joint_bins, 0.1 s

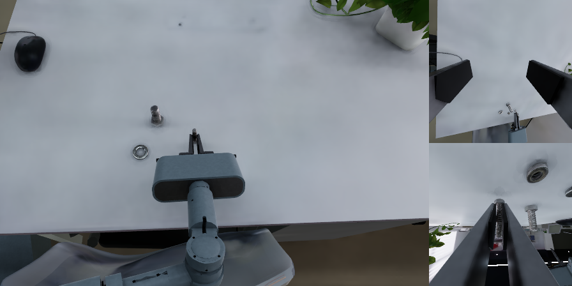R joints -12 97 106 -45 40 73 84, 669 -73 46, 22 75 -62, -96 28 0, 8. L joints -14 37 -32 -110 121 -90 40, 463 419 226, 33 1 -94, 94 0 33, 88. Camera 583 -315 631, 20 35 -91, 93 -36 6

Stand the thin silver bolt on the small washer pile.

128 128 128 131 128 126 126 0 128 128 128 128 128 128 128 254
